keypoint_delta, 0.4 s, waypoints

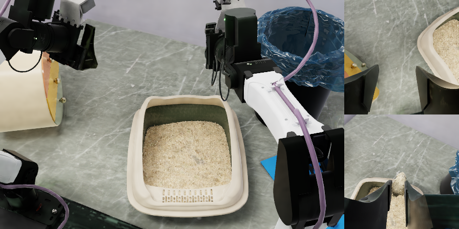R 85 617 782, -23 33 92, 97 6 22, 21. L -217 627 783, 49 59 64, 80 -1 -60, 60. Camera 903, -1 73 69, 100 2 0

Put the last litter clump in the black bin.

R602403559517496506475492498 L500500500500501500500500500
